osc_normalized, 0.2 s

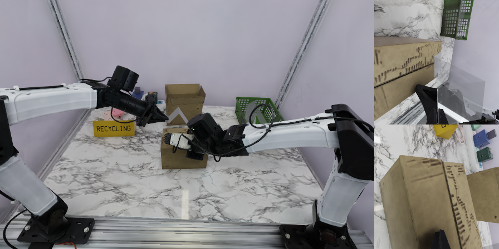R 267 21 149, 62 48 -62, 75 -14 64, 0. L 305 98 235, 18 -83 -52, 14 -51 85, 1. Camera -207 31 640, 77 -2 -64, 1 -100 5

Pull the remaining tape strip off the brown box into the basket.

[-0.004, -0.001, 0.000, 0.000, 0.000, 0.000, 1.00, 0.005, -0.081, 0.139, -0.009, -0.008, -0.011, 1.00]
